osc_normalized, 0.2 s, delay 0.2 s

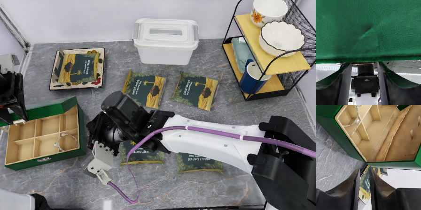R 233 186 149, -1 84 -54, 18 53 83, 15. L 242 366 210, 1 -1 -100, 24 -97 1, 34. Camera -2 -8 707, 49 1 -87, 0 -100 -1

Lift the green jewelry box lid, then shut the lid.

[0.002, -0.002, 0.012, 0.000, 0.000, 0.000, -1.00, -0.045, -0.014, -0.036, 0.019, -0.077, 0.001, 1.00]
